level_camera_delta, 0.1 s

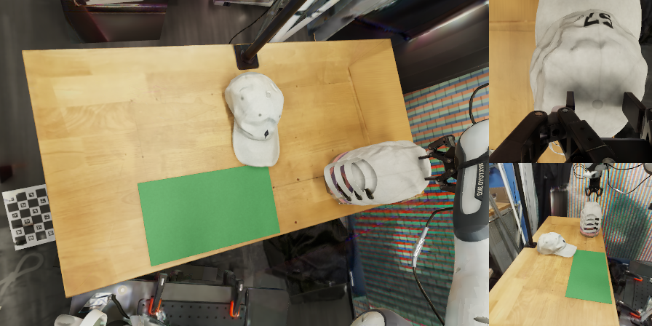R 756 604 98, 13 99 1, 26 -2 -97, 50. Camera 886, 37 92 13, 93 -38 0

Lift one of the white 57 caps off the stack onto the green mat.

R501529503502500500501
